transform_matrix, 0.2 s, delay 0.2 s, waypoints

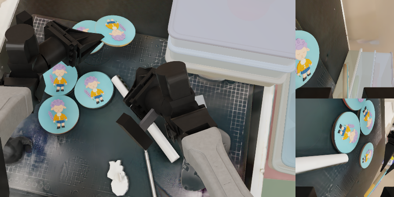R 507 81 80, 35 67 -66, 32 58 75, 30. L 569 202 94, 81 -47 -35, 31 -16 94, 8. Camera 216 16 893, 28 5 -96, 19 -98 0
right matrix: -0.881 0.320 0.349 0.507 0.474 0.576 0.666 0.081 0.012 0.752 -0.659 0.080; gripper: 0.030
left matrix: 0.494 0.307 0.814 0.569 0.870 -0.160 -0.467 0.202 -0.013 0.938 -0.346 0.094; gripper: 0.008

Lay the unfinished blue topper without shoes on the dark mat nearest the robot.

right matrix: -0.879 0.324 0.350 0.507 0.477 0.579 0.661 0.081 0.012 0.748 -0.664 0.079
left matrix: 0.501 0.314 0.807 0.567 0.866 -0.166 -0.472 0.202 -0.014 0.935 -0.355 0.093; gripper: 0.000
